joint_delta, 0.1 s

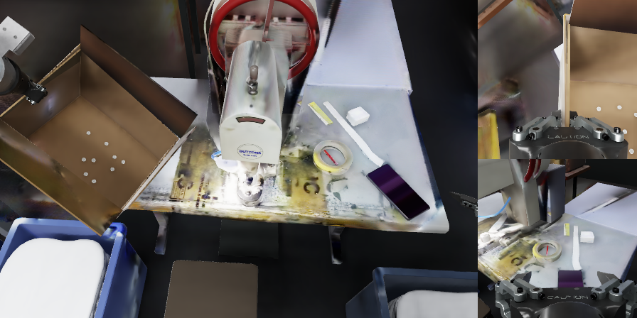R joints -128 28 104 113 64 -34 -35, 422 -436 231, 76 34 -55, 40 -92 0, 101. L joints 104 68 -25 -58 -111 17 34, 736 457 299, 59 7 -81, -51 -74 -43, 9. Camera 120 89 860, 56 -7 -83, -13 -99 0

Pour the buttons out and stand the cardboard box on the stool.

L491517504496535445461491
